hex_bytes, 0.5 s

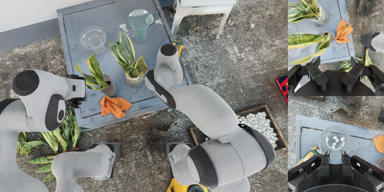R 92 891 348, 0 100 -1, -89 -1 -45, 28. L -316 673 196, -2 98 20, 2 20 -98, 85. Camera 1394, -2 97 26, 100 2 0

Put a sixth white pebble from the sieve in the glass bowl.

7FD7FF75E800800800ACE800800800800800800002
